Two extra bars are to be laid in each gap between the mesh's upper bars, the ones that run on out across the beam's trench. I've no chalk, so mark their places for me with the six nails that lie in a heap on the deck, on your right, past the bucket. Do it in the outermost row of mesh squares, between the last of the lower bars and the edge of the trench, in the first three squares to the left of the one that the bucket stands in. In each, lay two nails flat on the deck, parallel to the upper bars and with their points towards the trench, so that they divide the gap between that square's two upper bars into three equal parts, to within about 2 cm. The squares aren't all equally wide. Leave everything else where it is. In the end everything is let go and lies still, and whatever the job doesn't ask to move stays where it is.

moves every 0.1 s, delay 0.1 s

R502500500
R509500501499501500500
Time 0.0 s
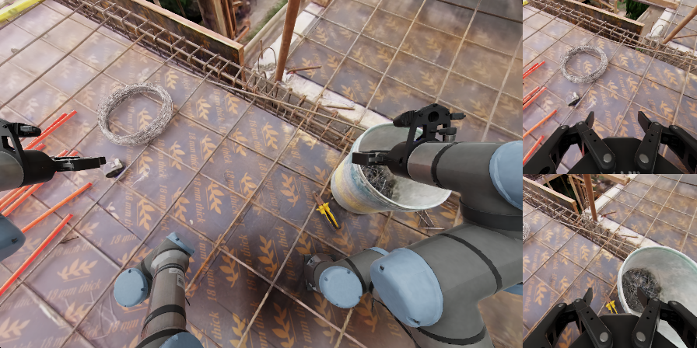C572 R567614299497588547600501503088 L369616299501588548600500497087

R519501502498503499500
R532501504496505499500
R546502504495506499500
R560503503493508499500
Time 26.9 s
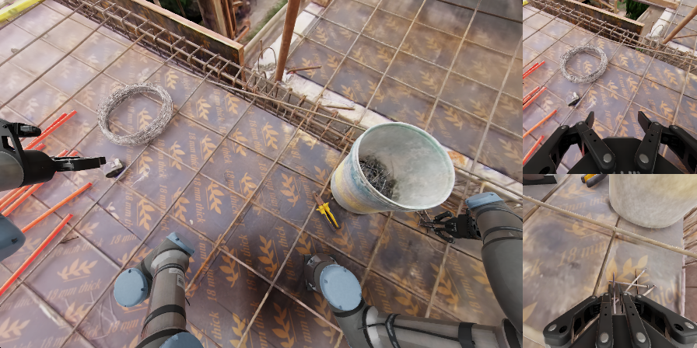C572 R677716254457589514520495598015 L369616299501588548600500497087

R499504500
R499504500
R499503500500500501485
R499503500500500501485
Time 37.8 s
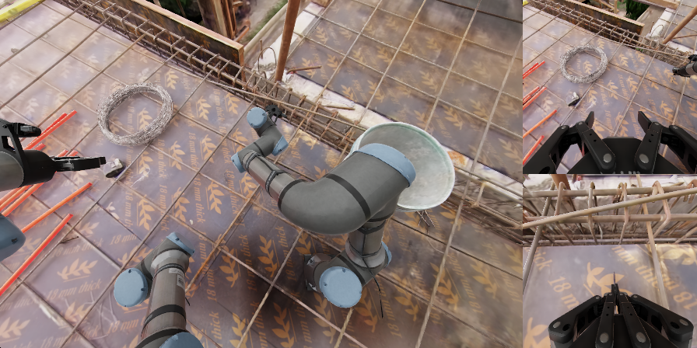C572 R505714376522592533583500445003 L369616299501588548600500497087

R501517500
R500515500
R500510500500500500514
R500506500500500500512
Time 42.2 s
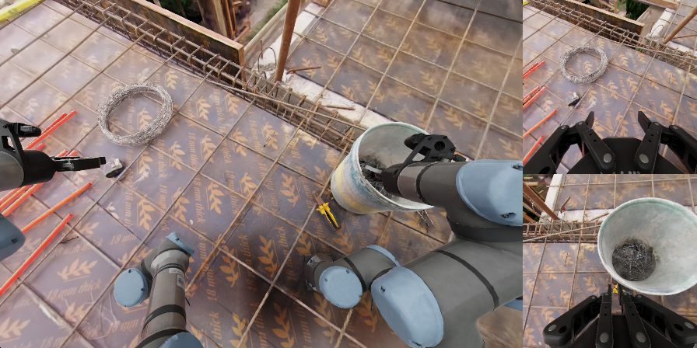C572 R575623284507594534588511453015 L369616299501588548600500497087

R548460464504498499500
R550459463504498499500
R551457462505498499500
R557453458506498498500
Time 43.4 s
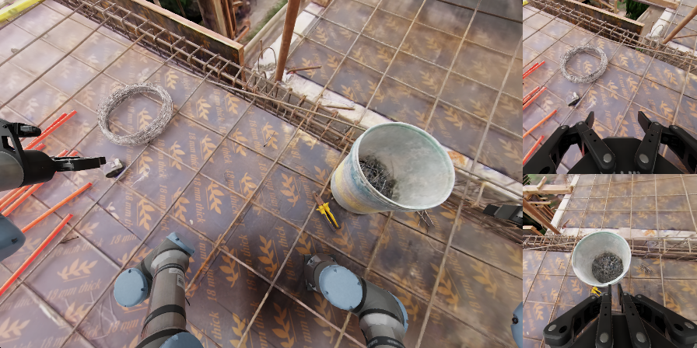C572 R615591256511589545590511458015 L369616299501588548600500497087

R552458463505499495500
R557453460505499494500
R562450457506499493500
R549460465504499494500
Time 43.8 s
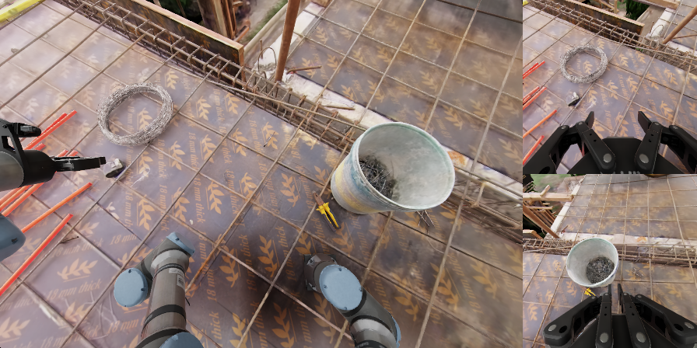C572 R628581247514586549591508459015 L369616299501588548600500497087

R534472475503499495500
R519483485502499497500
R508491492
R503495496
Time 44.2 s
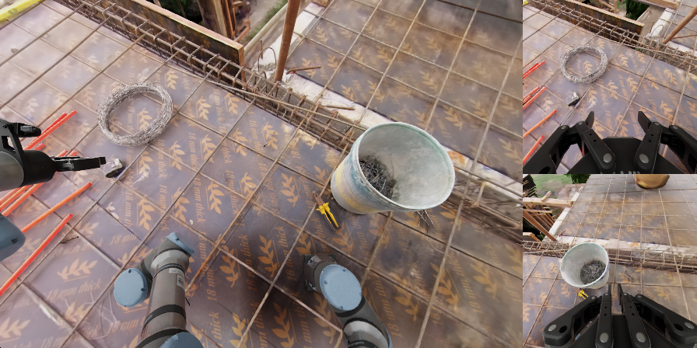C572 R636575241517585551592506460015 L369616299501588548600500497087

R500497497
R499498498
hold
hold
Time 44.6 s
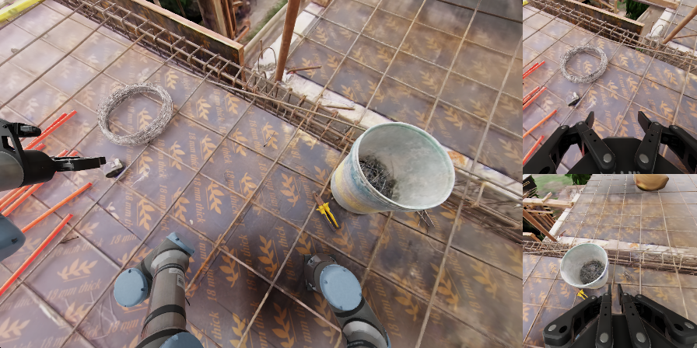C572 R636574241517584551592506461015 L369616299501588548600500497087

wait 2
R502502502
R509507506
R520516512
R534527518
R547539525
R559552531500500499500
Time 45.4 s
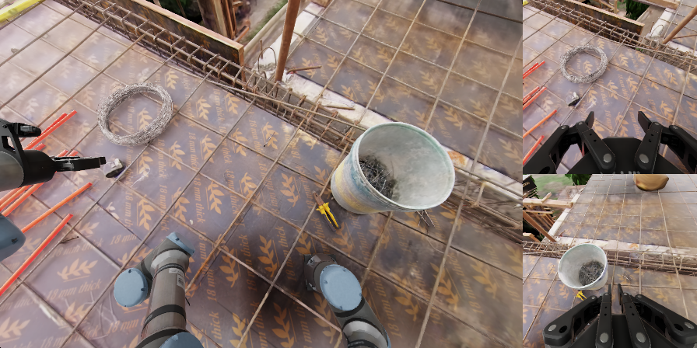C572 R641578244517584551592506461015 L369616299501588548600500497087

R568566535
R575579537
R578593538501500498500
R560576529
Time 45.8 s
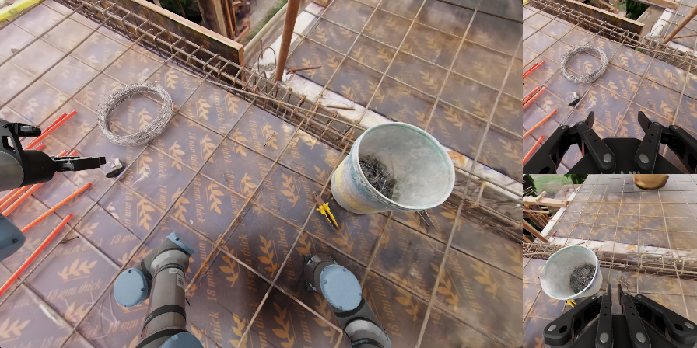C572 R658594252518584552592505461015 L369616299501588548600500497087

R559585527
R557595526
R558612525501500499500
R545592519
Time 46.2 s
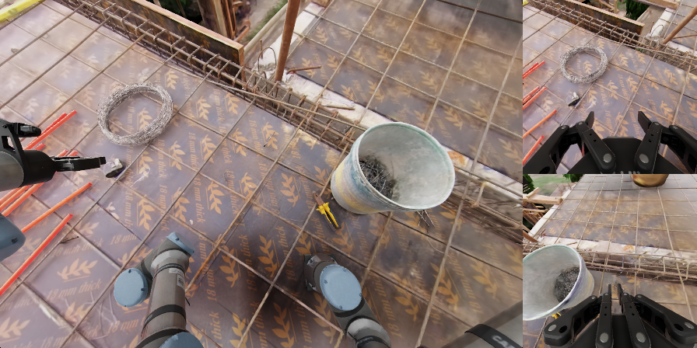C572 R673615259519583552592504461015 L369616299501588548600500497087

R541601516
R535609512500500498500
R530622509
R521598505
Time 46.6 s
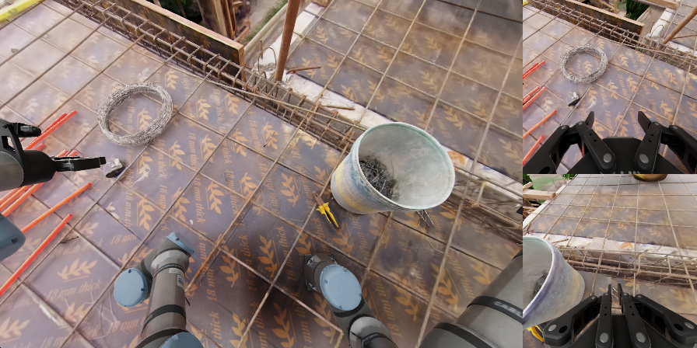C572 R683640263519583553592503461015 L369616299501588548600500497087

R515603501500500498500
R507605497
R501612493501500498500
R493614489
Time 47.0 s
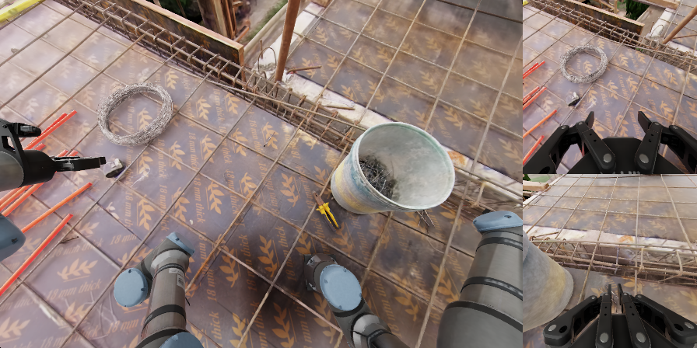C572 R686662263521582553592502461015 L369616299501588548600500497087

R485610485
R478602482501500499500
R474591481
R472579480501500499500
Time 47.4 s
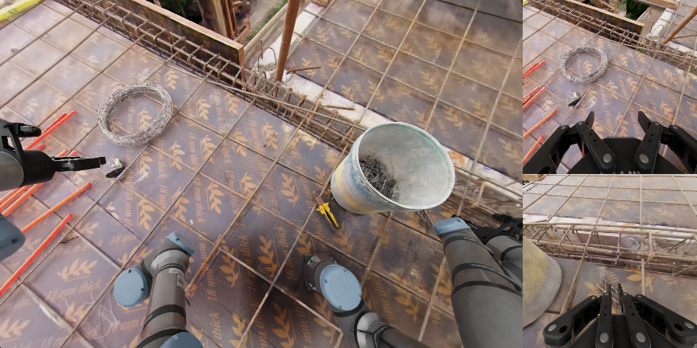C572 R684688260522582553592501461015 L369616299501588548600500497087

R472566481
R474554483
R477541485500500499500
R483529489
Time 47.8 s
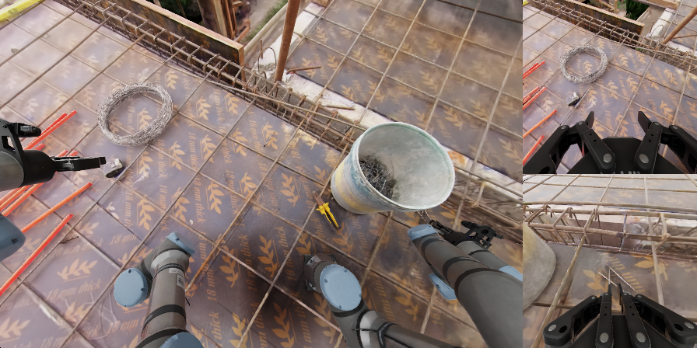C572 R676706256522581554592501461015 L369616299501588548600500497087

R488519492
R493511495
R496506497
R498504498
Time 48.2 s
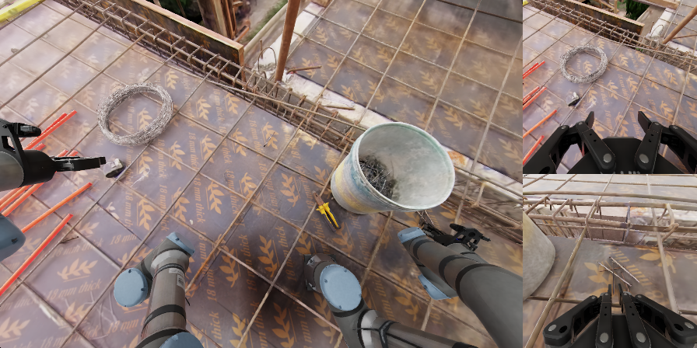C572 R674710254523581554592500461015 L369616299501588548600500497087

R499503499
R500502499
hold
hold
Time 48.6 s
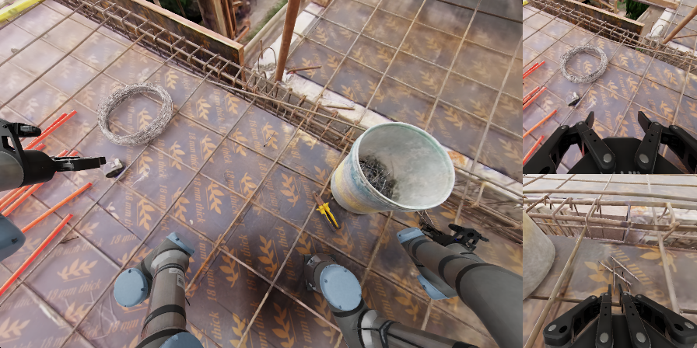C572 R674711254523581554592500461015 L369616299501588548600500497087

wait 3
R501501503
R502502506
R504502509
R504502510
R504503509
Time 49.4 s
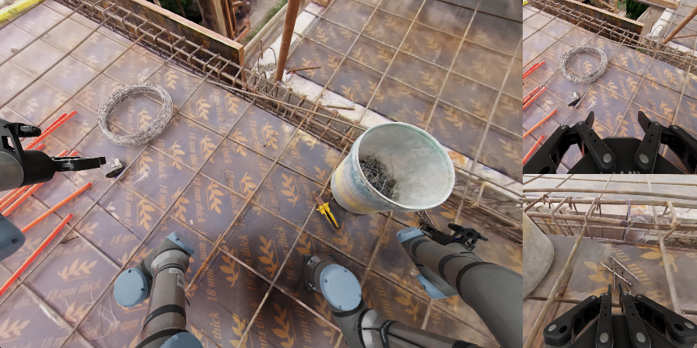C572 R674712255523581554592500461015 L369616299501588548600500497087

R503505508
R503506507
R502506506
R502506505
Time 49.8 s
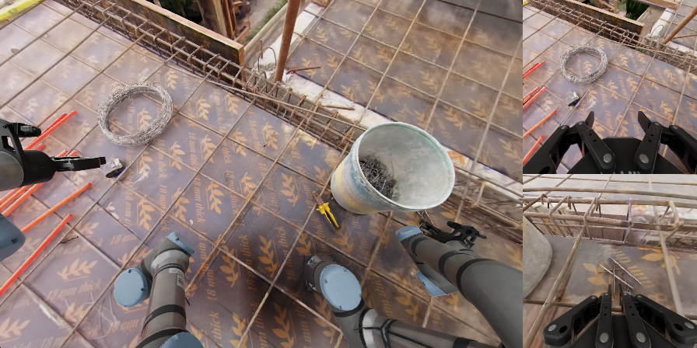C572 R675713256523581554592500461015 L369616299501588548600500497087

R502506504
R501506503
R501505502
R501505502
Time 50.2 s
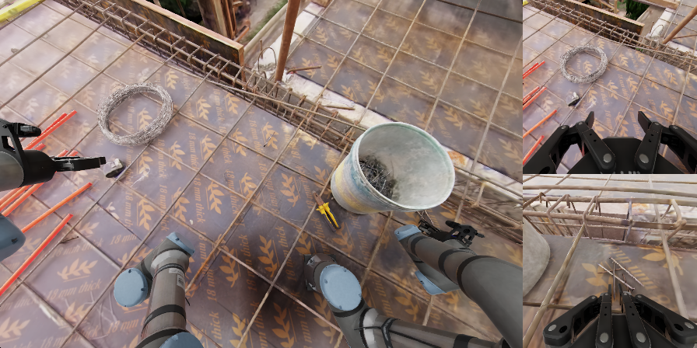C572 R675715257523581554592500461015 L369616299501588548600500497087

R500504501
R500504501
R500504501
R500504501
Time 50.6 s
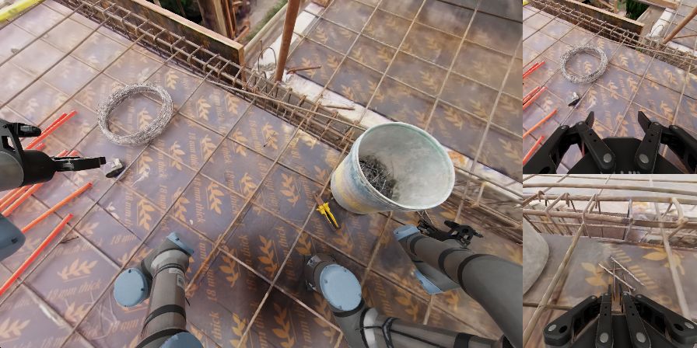C572 R675716257523581554592500461015 L369616299501588548600500497087

R500504501
R500504501
R500503501
R500503501
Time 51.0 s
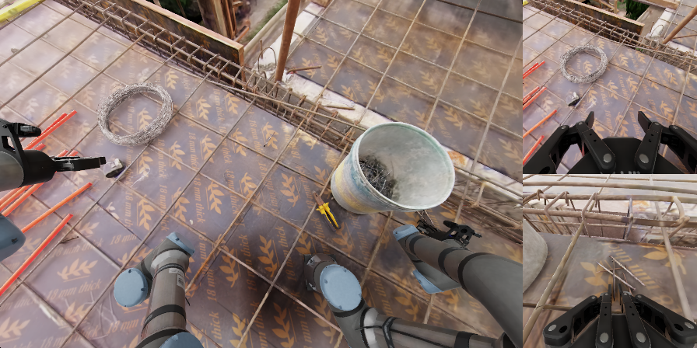C572 R675717257523581554592500461015 L369616299501588548600500497087

R500502501
R500502501
R500502501
R500502501
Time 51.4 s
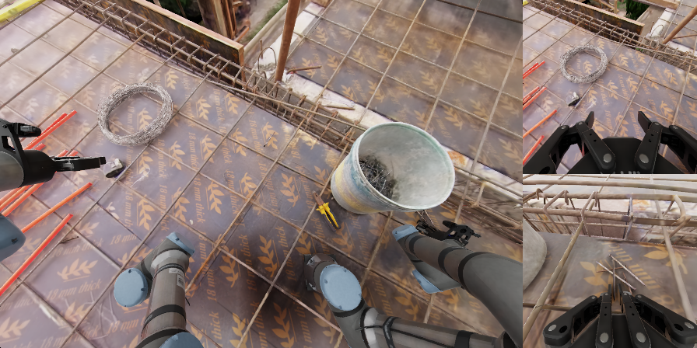C572 R675717257523581554592500461015 L369616299501588548600500497087

hold
R500501501500501500485
R500500501500501500485
R500500501500501500485
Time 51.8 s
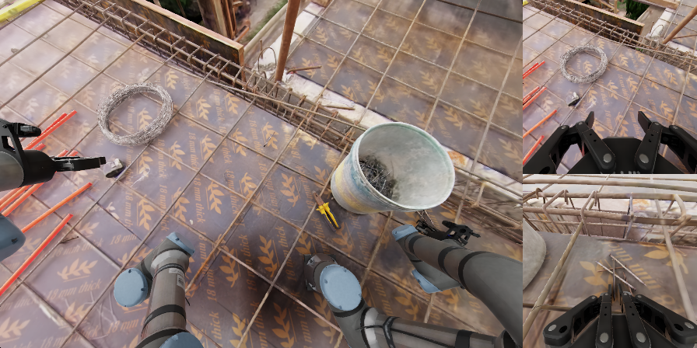C572 R675718257523581554592500460015 L369616299501588548600500497087

hold
R499500501500500500495
hold
hold
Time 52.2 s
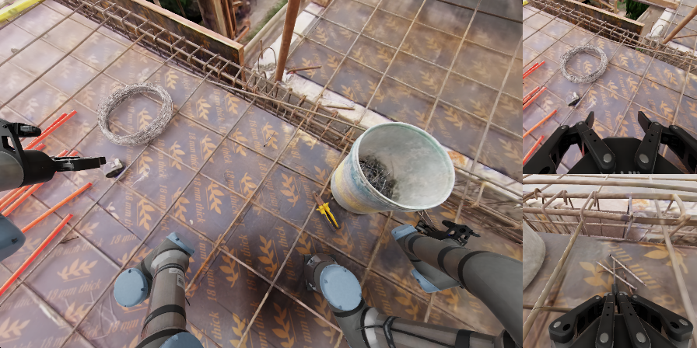C572 R675718257523581553592500460003 L369616299501588548600500497087

hold
hold
hold
hold
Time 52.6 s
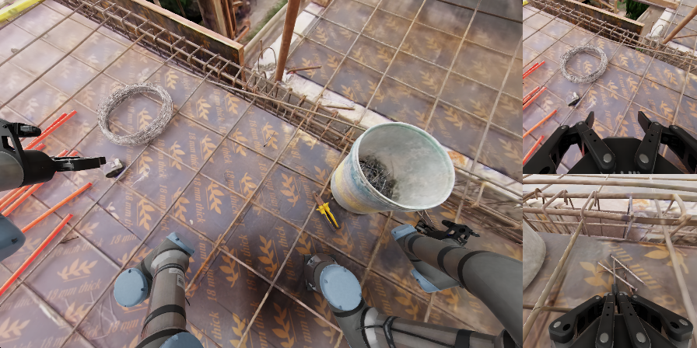C572 R675718257523581553592500460003 L369616299501588548600500497087

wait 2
R500494500
R500488500
R501474500
R502462501
R507444503498493499497
R510429504496486498497
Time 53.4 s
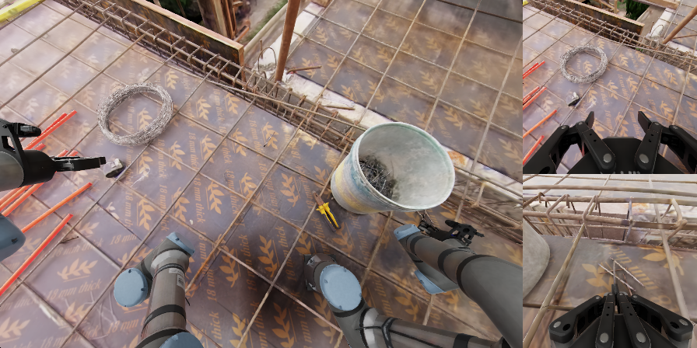C572 R675711258523581553592500461003 L369616299501588548600500497087

R515418506494480497497
R517412507493475497497
R514430505494480498497
R514428506494478498497
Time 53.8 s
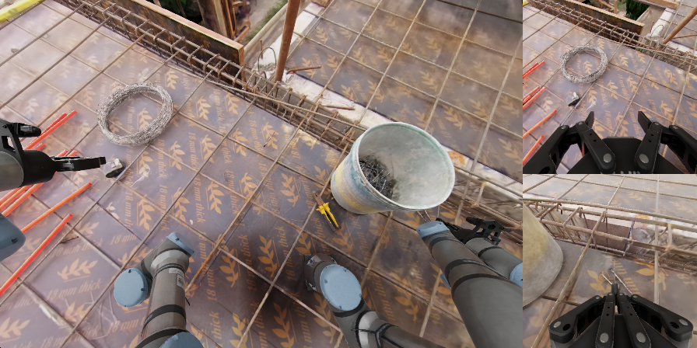C572 R679693259515584552597497477003 L369616299501588548600500497087

R516426506494477497498
R513419510494474497498
R511413513494472497498
R506431511495478497498
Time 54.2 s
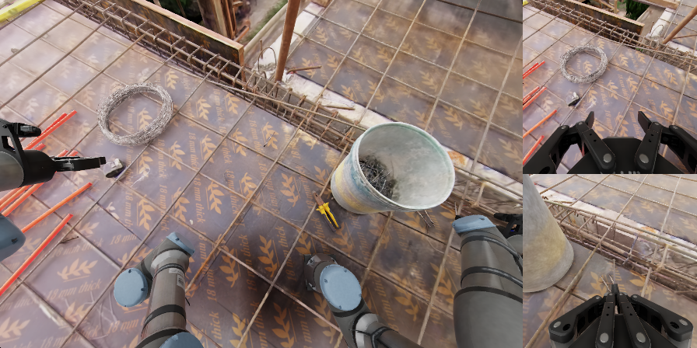C572 R682676261507586550600494496003 L369616299501588548600500497087

R497430515495478497498
R489429520495477497498
R479426526495474497498
R471423531494472497498
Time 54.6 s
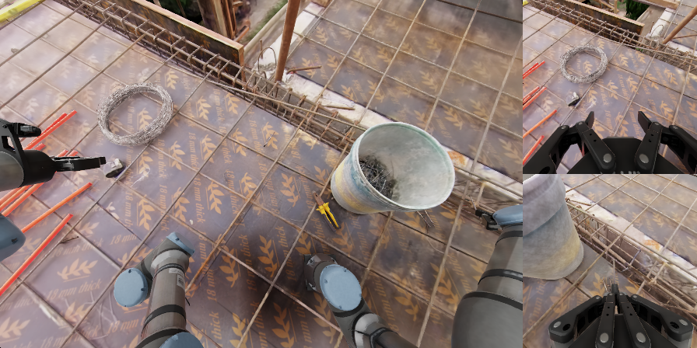C572 R682659265499588547598493516003 L369616299501588548600500497087

R463424535494470497498
R469442527496477498498
R464444529496476498498
R459446531496475498498
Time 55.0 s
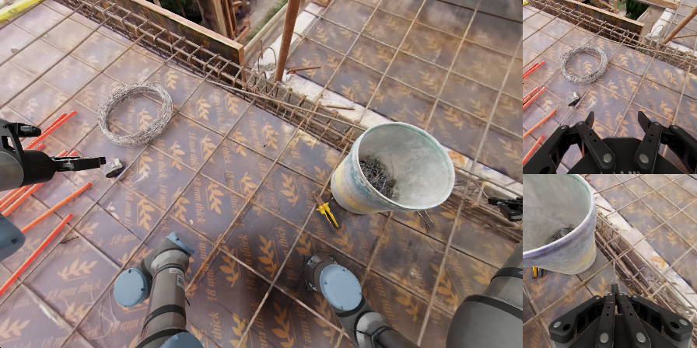C572 R674643273490590542592492538003 L369616299501588548600500497087

R453444535496472498498
R446442539496470497498
R442441540496469497498
R455455531497476498498
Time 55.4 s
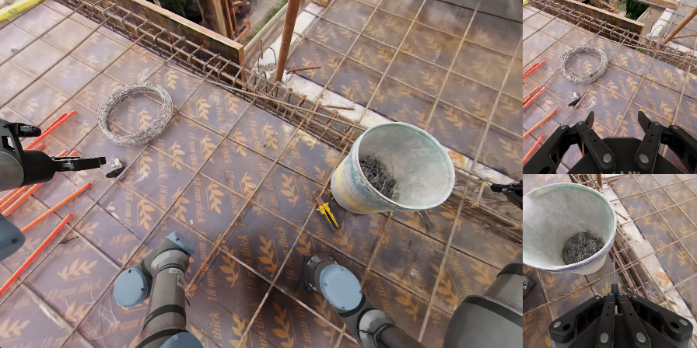C572 R663630282483592535581493559003 L369616299501588548600500497087

R453456531497476498498
R451456533497475498498
R445452537497473498498
R440449540497471498498
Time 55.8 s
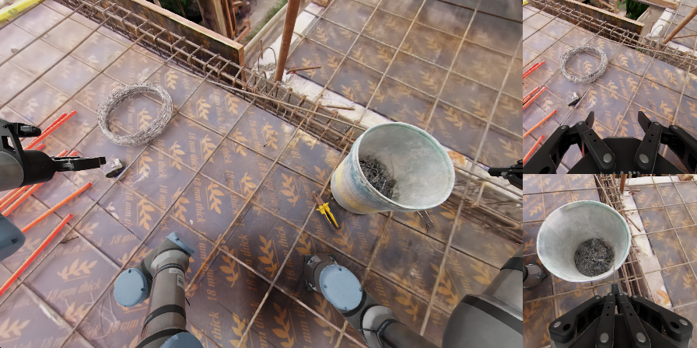C572 R651619290478593529566493574003 L369616299501588548600500497087

R437448542497469499498
R436448543497468499498
R451461532497476500498
R451461532497476500498
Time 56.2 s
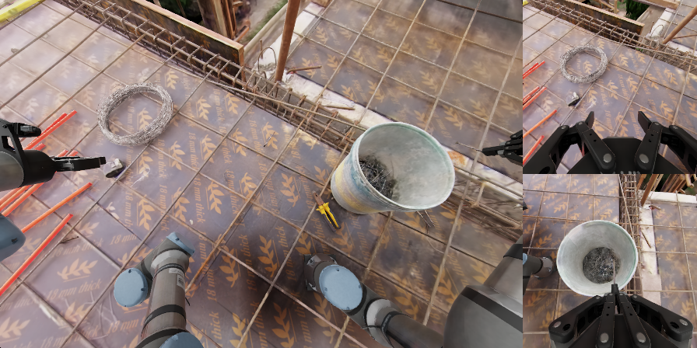C572 R636607300472594520545495589003 L369616299501588548600500497087

R449460533497475500498
R444456537498472500498
R439453541498470500498
R437451542498469500498
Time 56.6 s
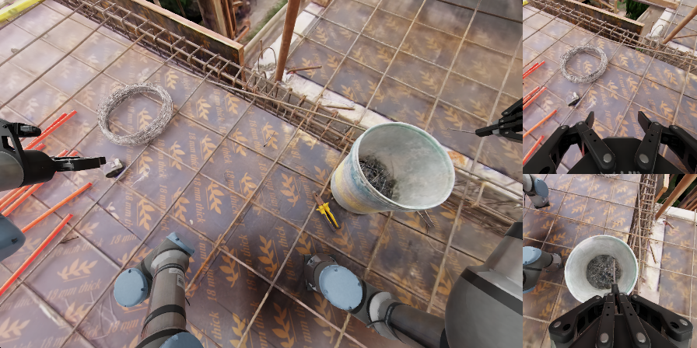C572 R624597309469594512526497597003 L369616299501588548600500497087

R435450543498468500498
R450462532498476500498
R466474522499483500498
R480486512499491500498
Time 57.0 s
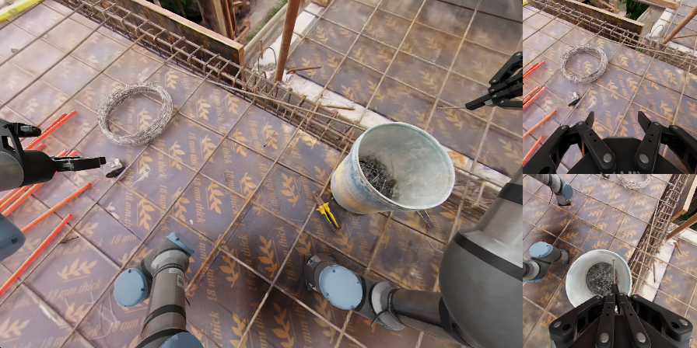C572 R611586318467594502502498600003 L369616299501588548600500497087

R490494506499495500498
R496497503
R498499502
hold
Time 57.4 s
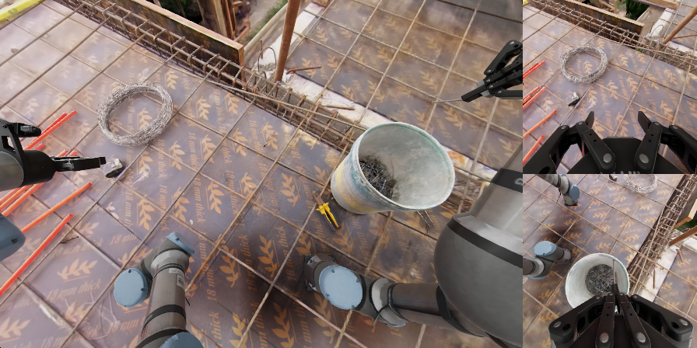C572 R608584320467594500498499600003 L369616299501588548600500497087

hold
hold
hold
hold
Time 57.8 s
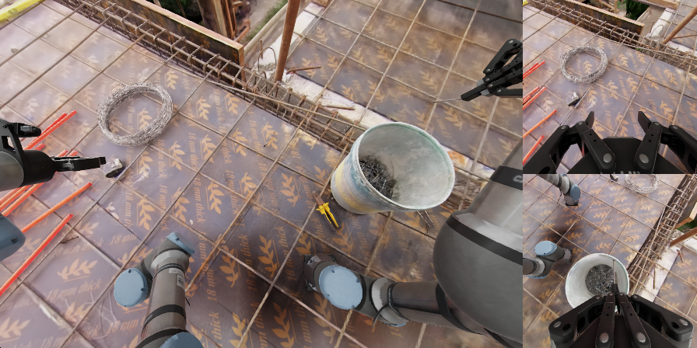C572 R608584320467594500498499600003 L369616299501588548600500497087

R500506505500499500498
R495522520500495501498
R487547541500489501498
R474579564499481502498
R458612583498474502498
R462597569498478502498
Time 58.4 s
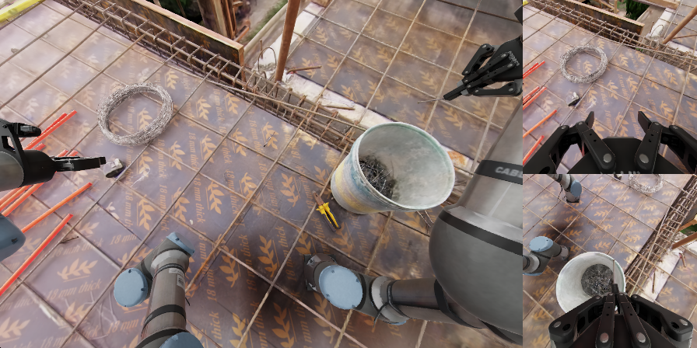C572 R605597331466594496487500599003 L369616299501588548600500497087

R448621573498473503498
R459592551499480502498
R443620555498475503498
R455593539499481502498
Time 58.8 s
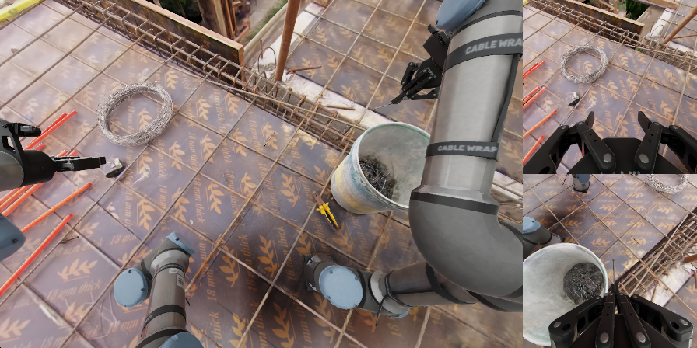C572 R594623347466593488468500595003 L369616299501588548600500497087

R437623540498474503498
R450596528498480502498
R433625524498474503498
R447597515498480502498
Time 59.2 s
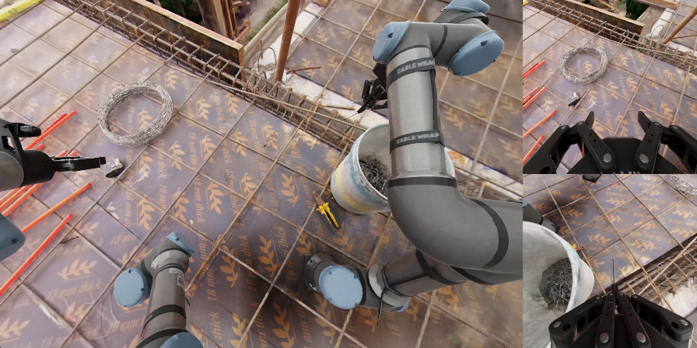C572 R581649357467592480450501587003 L369616299501588548600500497087

R432622508498475503498
R448593503498481502498
R437613493498477503498
R432622483497474503498
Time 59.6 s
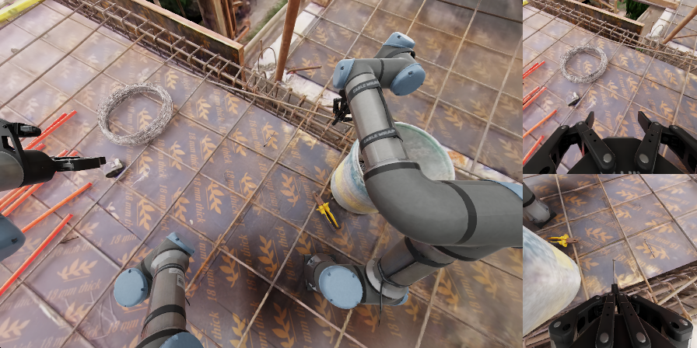C572 R567675359469591473435501576003 L369616299501588548600500497087

R445599483498479503498
R446599476497479503498
R453587473498481503498
R462571476498485502498
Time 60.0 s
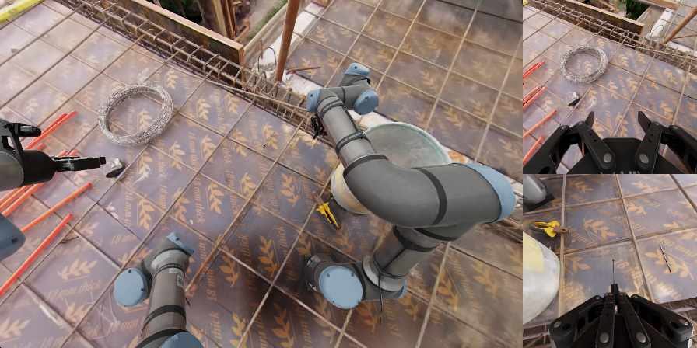C572 R553700355473590466422501563003 L369616299501588548600500497087

R474550481499489502498
R484530488499493501498
R492516493499496501498
R496508497
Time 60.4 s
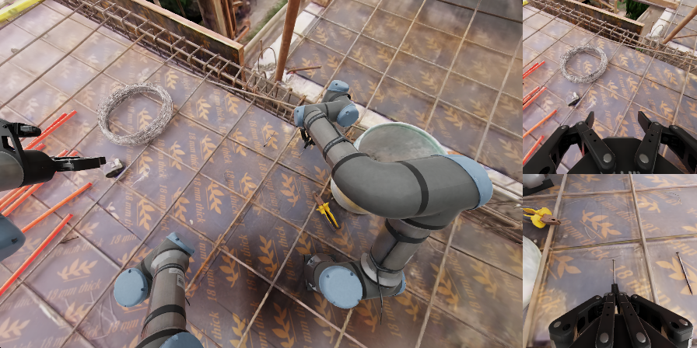C572 R547712351475589462417500556003 L369616299501588548600500497087

R498504498
R499502499
hold
hold
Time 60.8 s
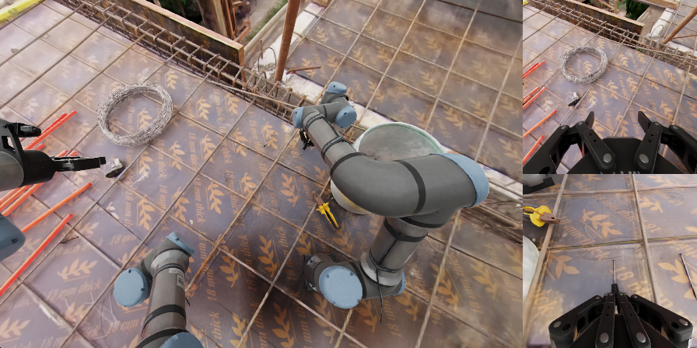C572 R546713350475589462417500555003 L369616299501588548600500497087

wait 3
R502505500
R504511499
R504511499
R504514500
R503516500
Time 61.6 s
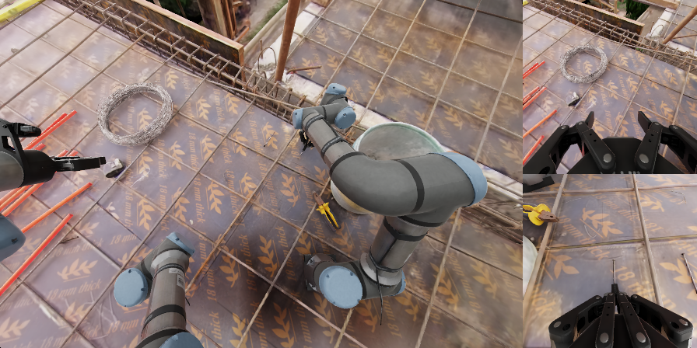C572 R546715350475589462416500555003 L369616299501588548600500497087

R503515500
R502514500
R502509500501500499514
R502506501501500499513
